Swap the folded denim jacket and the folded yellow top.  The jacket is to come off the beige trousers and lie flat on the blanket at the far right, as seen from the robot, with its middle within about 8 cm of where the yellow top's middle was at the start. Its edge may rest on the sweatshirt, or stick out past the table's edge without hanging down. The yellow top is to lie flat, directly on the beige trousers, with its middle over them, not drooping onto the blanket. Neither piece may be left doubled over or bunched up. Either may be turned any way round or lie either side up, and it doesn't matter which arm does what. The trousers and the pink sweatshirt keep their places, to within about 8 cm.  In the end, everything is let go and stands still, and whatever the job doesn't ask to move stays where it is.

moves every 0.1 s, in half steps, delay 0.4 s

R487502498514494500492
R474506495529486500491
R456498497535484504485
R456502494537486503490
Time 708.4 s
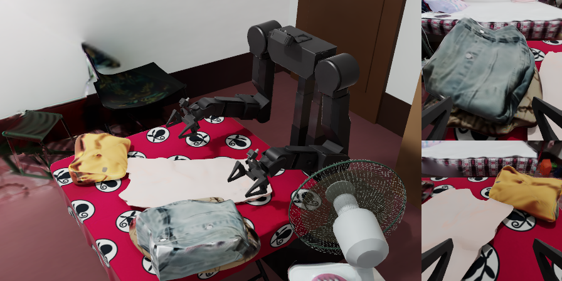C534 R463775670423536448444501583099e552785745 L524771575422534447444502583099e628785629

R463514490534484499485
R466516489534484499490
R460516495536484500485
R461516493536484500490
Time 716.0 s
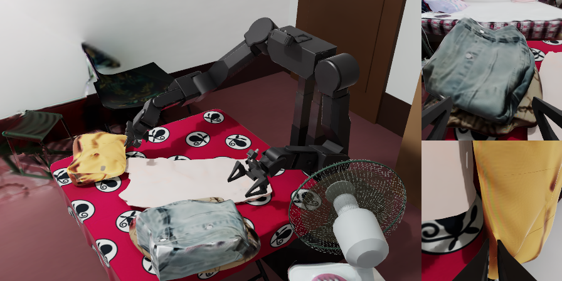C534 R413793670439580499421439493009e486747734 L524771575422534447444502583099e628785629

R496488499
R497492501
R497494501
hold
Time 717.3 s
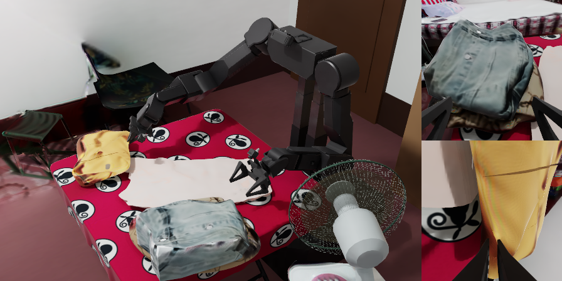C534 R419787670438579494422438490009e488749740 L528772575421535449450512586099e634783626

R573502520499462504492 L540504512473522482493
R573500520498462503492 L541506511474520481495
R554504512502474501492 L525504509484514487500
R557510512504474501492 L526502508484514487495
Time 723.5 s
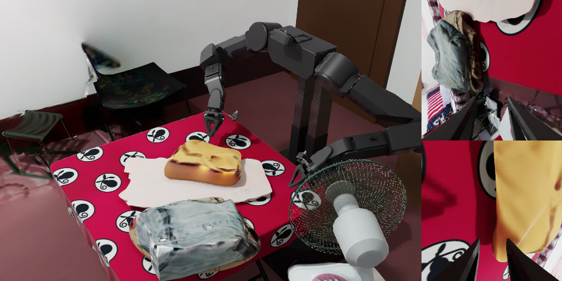C534 R503786683483581444475441423034e500738781 L574780584426562475558579520039e682724588

R475468430494496501500
R477476456
R486482450496496499500
R488486442497494501500
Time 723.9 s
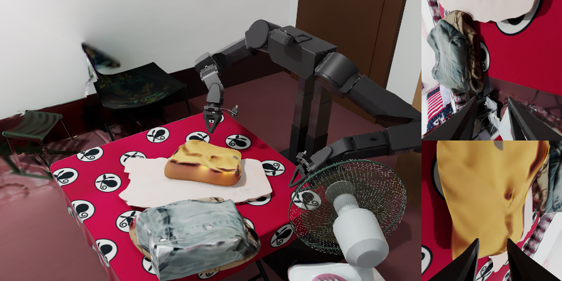C534 R501773665485576436484435426034e494742768 L574780584426562475558579520039e682724588

R483480424496494502500
R486482445
R486494452499498502500
R485502444502498501500
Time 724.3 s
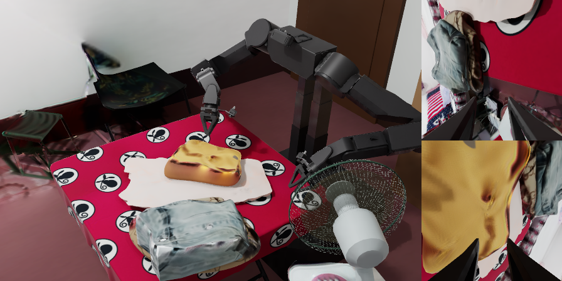C534 R499770656488575435486434426034e490744758 L574780584426562475558579520039e682724588

R490496421500494500500e475488423
R492490444e477482448
R485500454502500504507
R488508446503498502507
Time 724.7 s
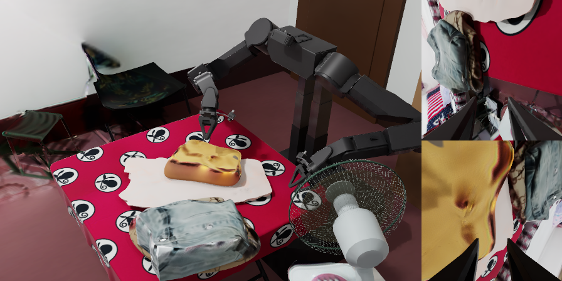C534 R498769645490574433489433427034e487745747 L574780584426562475558579520039e682724588

R498508424500496500505
R495494446
R492502454502498501505
R492512444503498499505
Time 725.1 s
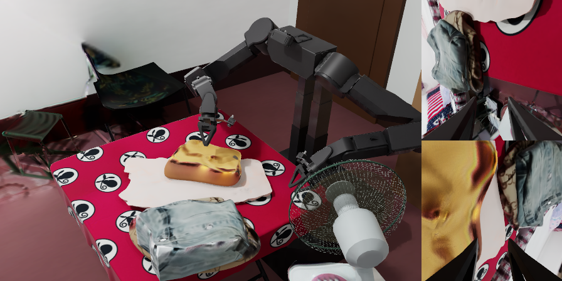C534 R498769633492574433492432427039e484744735 L574780584426562475558579520039e682724588

R493508423502498501500
R499502447
R495510453502498501505
R492518447502498501505
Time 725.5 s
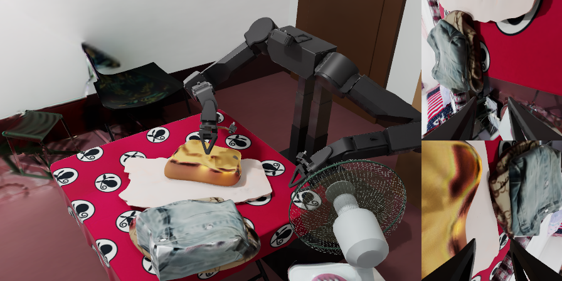C534 R499770621493573432494432427044e483744724 L574780584426562475558579520039e682724588

R496518435
R503508449
R496512463502500501500
R489516469
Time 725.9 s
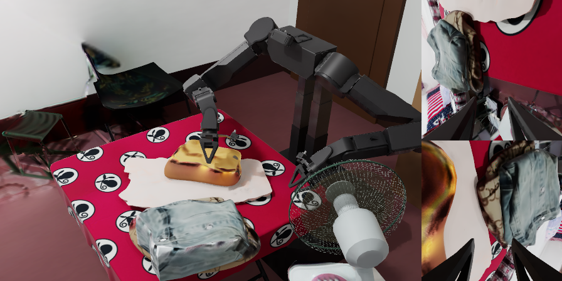C534 R500772610496573432496431427047e484743714 L574780584426562475559579520039e682724588

R487514469503502502500
R498506470
R495504475
R489504483502500501500
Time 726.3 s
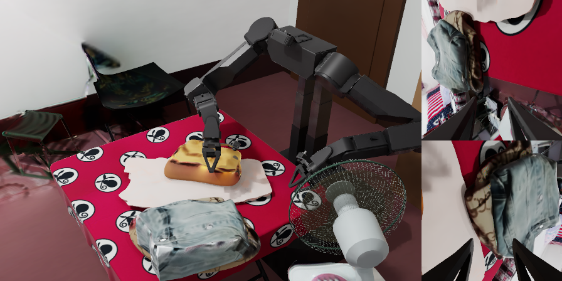C534 R501775601497573432497432427048e485742705 L574780584426562475559579520039e682724588

R490504486
R489500483
R492502483
R492502483
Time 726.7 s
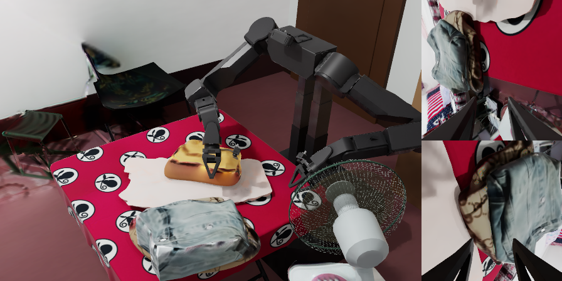C534 R503777596499573432497432427048e486741701 L574780584426562475559579520039e682724588

R491500489
R489496495
R488494497
R489494498
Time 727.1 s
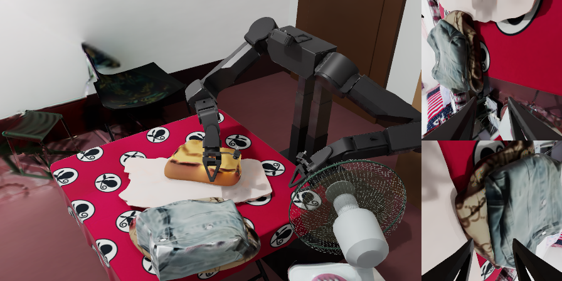C534 R504778594499573432498432427048e487740699 L574780584426562475559579520039e682724588

R489494498
R489494498
R491496499
R494500501
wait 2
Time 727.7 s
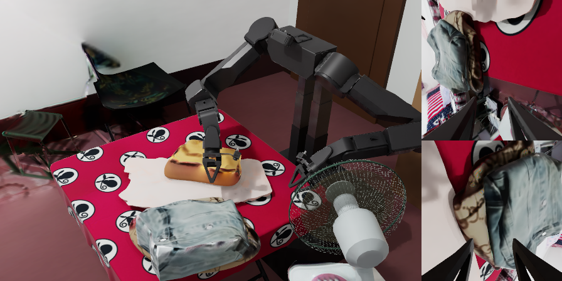C534 R503778593498573432498432427048e487740698 L574780584426562475559579520039e682724588

R496520485
R497540469500498500500
R501554462
R503550463
R500532478
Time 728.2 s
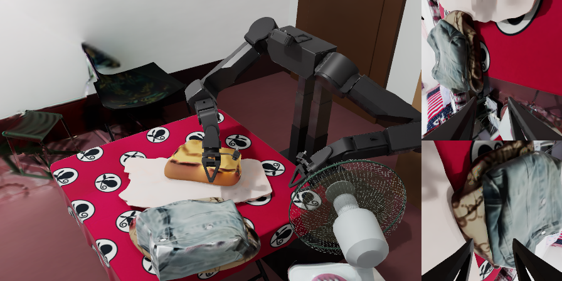C534 R502778592498573431498431427048e487739696 L574780584426562475559579520039e682724588

R497524479
R497518472
R503514473
R504508476
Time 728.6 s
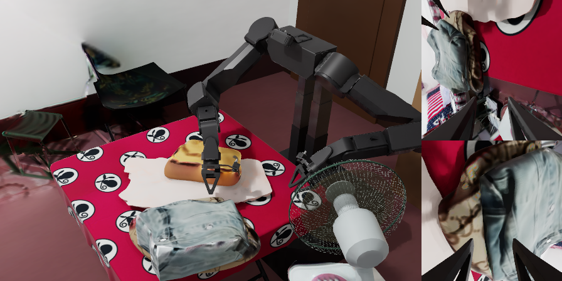C534 R502787585498573432499432427048e490739690 L574780584426562475559579520039e682724588

R499506480
R498506482
R503502485
R502506489500500500460
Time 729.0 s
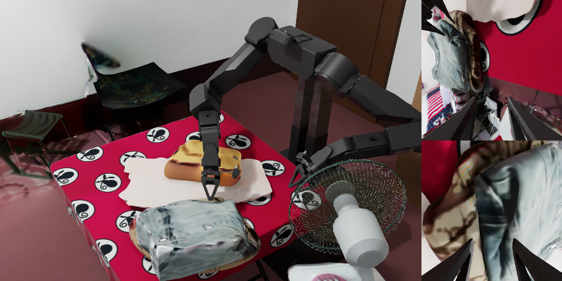C534 R502790581499573432498432427048e492739686 L574780584426562475559579520039e682724588

R502510489500498500460
R502518494503500499466
R499522497504502501486
R503522499504500501492
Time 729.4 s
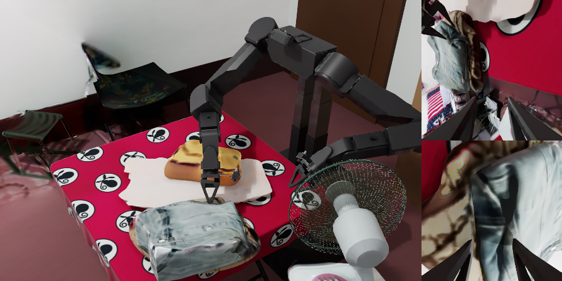C534 R502789577498572431498431428035e493737683 L574780584426562475559579520039e682724588

R503524502504500501492
R501522506504500501492
R503522509
R503522509
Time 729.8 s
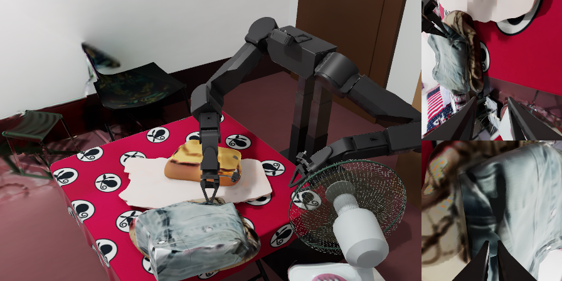C534 R501789575498572430499430428009e494736681 L574780584426562475559579520039e682724588

R503522509
R503522509
R503522509
R503522509
R503520509
R503520509
R503520509
R503520509
R503520509
R503520509
R503482507496500492492
R504444505487500487492
R502408501479502484492
R497378491472504484492
R494364487471506486492
